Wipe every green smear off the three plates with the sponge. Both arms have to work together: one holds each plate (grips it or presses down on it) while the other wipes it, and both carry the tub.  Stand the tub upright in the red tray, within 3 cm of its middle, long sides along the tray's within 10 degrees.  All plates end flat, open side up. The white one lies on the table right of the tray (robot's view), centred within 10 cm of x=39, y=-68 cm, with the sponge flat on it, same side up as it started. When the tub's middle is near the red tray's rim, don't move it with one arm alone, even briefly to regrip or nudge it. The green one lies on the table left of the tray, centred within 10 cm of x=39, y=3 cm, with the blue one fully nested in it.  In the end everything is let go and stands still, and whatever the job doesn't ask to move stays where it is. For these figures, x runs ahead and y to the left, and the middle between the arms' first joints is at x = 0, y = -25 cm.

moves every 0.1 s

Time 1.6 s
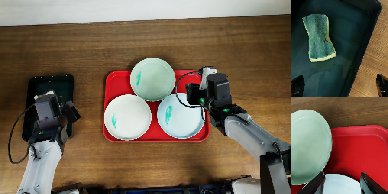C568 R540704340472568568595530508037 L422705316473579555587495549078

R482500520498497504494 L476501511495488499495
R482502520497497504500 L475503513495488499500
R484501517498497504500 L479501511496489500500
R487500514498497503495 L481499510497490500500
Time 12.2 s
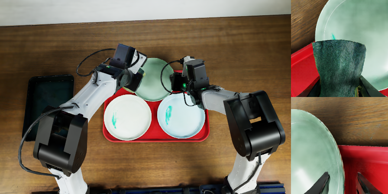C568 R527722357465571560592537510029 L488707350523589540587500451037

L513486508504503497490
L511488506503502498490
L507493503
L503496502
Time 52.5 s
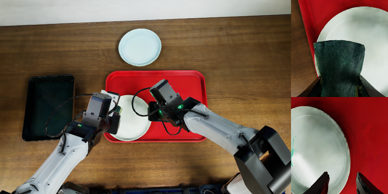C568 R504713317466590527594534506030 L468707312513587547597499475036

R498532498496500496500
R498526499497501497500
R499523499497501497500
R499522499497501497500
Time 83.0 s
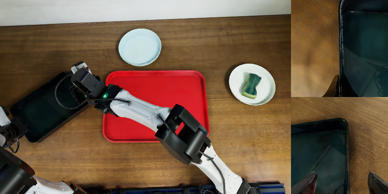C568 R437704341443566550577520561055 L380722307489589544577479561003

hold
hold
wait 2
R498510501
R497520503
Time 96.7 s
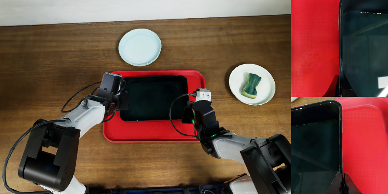C568 R539719328485564575598522501011 L475722332518590540598481500011

R500503500500500500540 L500501499500501501540
R502499502501501499529 L495499505502497500533
R505492507504503498507 L486496511503492501511
R506491509504503498500 L485496511503491501505
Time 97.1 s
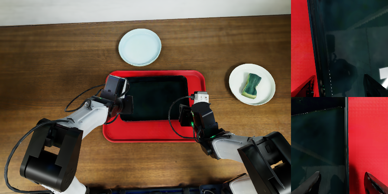C568 R537721326481567572597524503047 L478724330521591537598480494052

R508491509505504497500 L487496510503492501500
R507491509504503498500 L490496508503493501500
R506491508504503498500 L493497506502495501500
R502482513506503499500 L498488510503497500500
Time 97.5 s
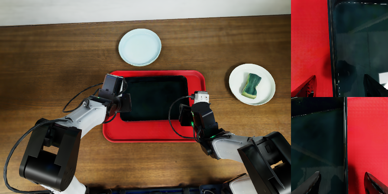C568 R538721327482566573597524502047 L476723331518590539598480499052

R498471519507502500500 L502478516505499499500
R495461520507501501500 L504465518506500499500
R495455517507500502500 L505453520508500498500
R498457508505500501500 L504449514507500498500
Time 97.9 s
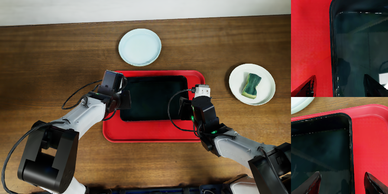C568 R537711330483563576597524502047 L476718333518590539598481500052

R501460502503500500500 L502450508505500499500
R507463495501500499500 L500456511504500498500
R511464491 L498460517504500498500
R519470486502500500500 L497470528504500496493
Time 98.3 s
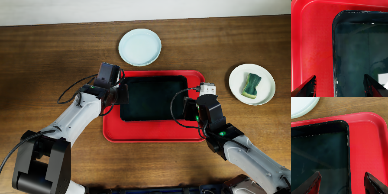C568 R540702326485565575598522501047 L474708335516590540598481502050

R525478482501500500500 L497478534504500495493
R517487487 L501488526503502496500
R516493483 L502495525501503496495
R519498477498497500500 L503493531502503495495
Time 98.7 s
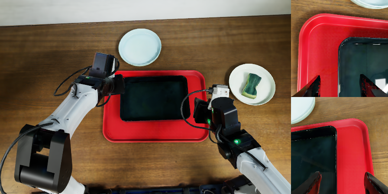C568 R549696321488563576598522498047 L471706344517589543598479505042

R525494473498497500500 L502490542503503494494
R524491474500496501500 L501491543503503494500
R520493476500495501500 L502495542503503493500
R515495478499493501500 L502497541503503493500
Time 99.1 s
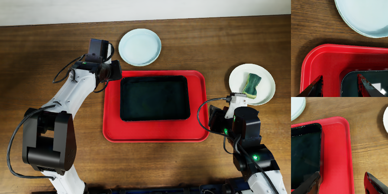C568 R560692313490563577598521495047 L469705357520587545596474507037

R505499485499493500500 L502499541503503493500
R497500493499493501500 L503500542504504493500
R493501497499494501500 L503501542504504494500
R495503497498496501500 L503503541504504494500
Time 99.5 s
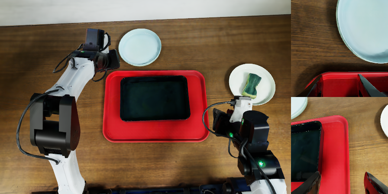C568 R561691311488563577598521499047 L467708370523585547595469508037

R496503498498497501500 L505499530504504495500
R496503498499497501500 L504499526503504495500
R497502499 L505497526504504495500
R499502499 L504498526504503495500
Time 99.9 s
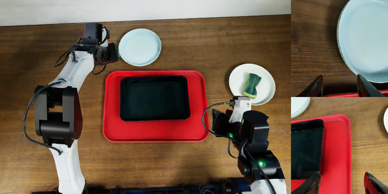C568 R560691311485563576598522501047 L466710378526583549594466508037

R500502499 L504500521503503496500
R500502499 L505499519503503496500
R500502499 L506497517503503496500
L505496516503503496500
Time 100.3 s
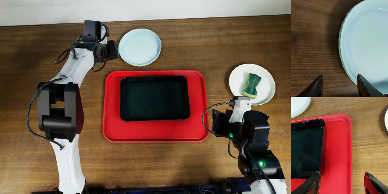C568 R560691311485563576598522502047 L466712382527583549593465508037

L505497515503503497500
L505497515502503497500
L505498514502503497500
L505497511502503497500
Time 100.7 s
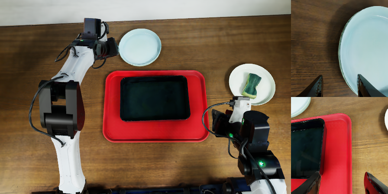C568 R560691310485563576598522501047 L466712385528582551593464508037

L505497507501503497500
L505496506501503497500
L506496505501503497500
L506497504501503497500
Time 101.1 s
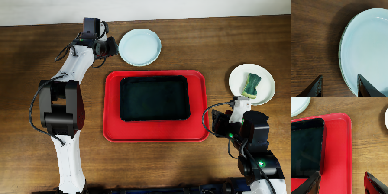C568 R560691310485563576598522501047 L466712386528581551593463507037

L506497504501503498500
L505498503501503498500
L503498502
L502499500
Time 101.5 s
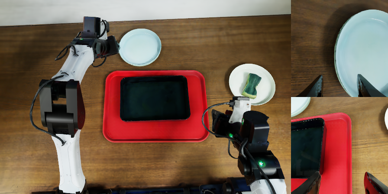C568 R560691310485563576598522501047 L467711387531580551592461506037

hold
hold
hold
hold
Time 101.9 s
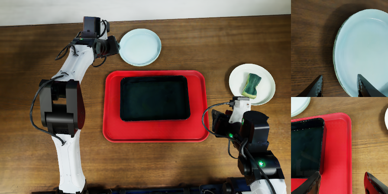C568 R560691310485563576598522501047 L467711387532580551592461504037

L502509505
L505518509
L507524512
L508523511
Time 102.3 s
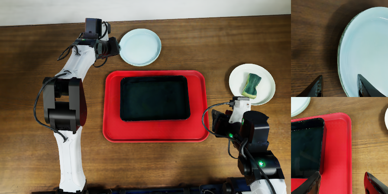C568 R560691310485563576598522501047 L467718389532581550592461505037

L510515511
L510508510
L509504510
L510505508
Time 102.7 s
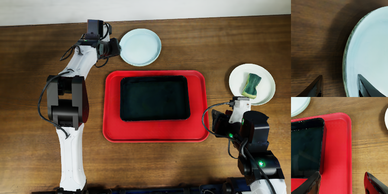C568 R560691310485563576598522501047 L467722392532581550592461505037

L510506507
L511506506
L512506506
L512505506
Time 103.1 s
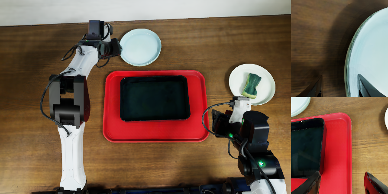C568 R560691310485563576598522501047 L468724393532581550592461505037

L511502505
L509500504
L509499503
L508498503
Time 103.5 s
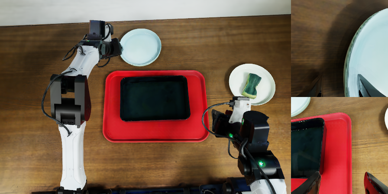C568 R560691310485563576598522501047 L468725394532581550592461505037

L508499502
L508499502
L507500502
L504500501
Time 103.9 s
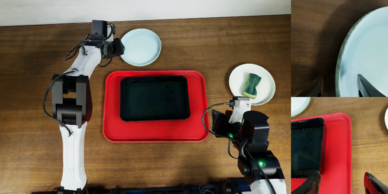C568 R560691310485563576598522501047 L471725394532580550592460504037

hold
L498500501
hold
hold
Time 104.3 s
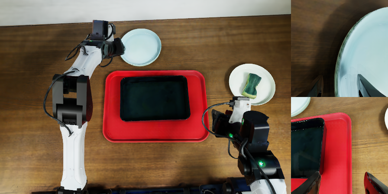C568 R560691310485563576598522501047 L471725394532580551592461505037

hold
L500500500500500500463
L500500500500500500463
L499500500500500500488
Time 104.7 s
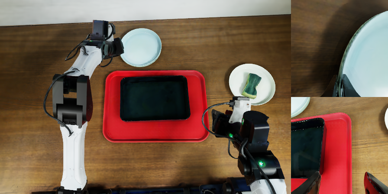C568 R560691310485563576598522501047 L470725394531580551592461506006

L501500499500500499495
L500500499500500499495
L500500499500500499495
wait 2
L502489504502500499495
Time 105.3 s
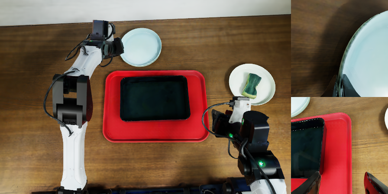C568 R560691310485563576598522501047 L470725394531580551592461505006

L502478508504501499495
L502465510505501499495
L502453511505500499495
L502453507504500499495
L501456503504500499495
